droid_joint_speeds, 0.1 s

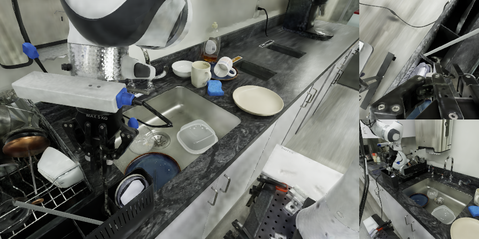R joints 0 1 29 -117 25 117 80, 444 348 240, -18 35 -92, 90 44 -1, 18. Camera 194 445 565, 45 -61 -66, -79 -62 3

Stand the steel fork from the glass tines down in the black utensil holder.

[0.00, -0.01, 0.00, -0.01, 0.01, 0.01, 0.00, 1.00]
